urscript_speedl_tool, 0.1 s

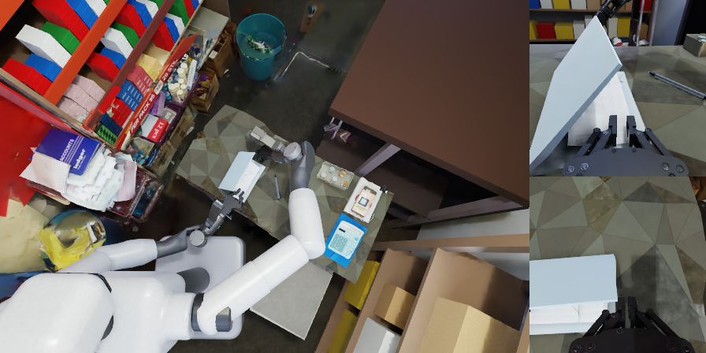R -31 1125 389, -54 77 33, 52 0 85, 4. L -104 1201 236, 62 14 77, 78 -2 -62, 12. Camera 1225, 0 97 24, 100 0 0

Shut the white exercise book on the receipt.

speedl(in_tool([-0.034, 0.002, 0.004, 0.00, 0.00, 0.00]), a=5) # right
rq_move(236) # right
speedl(in_tool([0.000, 0.000, 0.000, 0.00, 0.00, 0.00]), a=5) # left
rq_move(213) # left
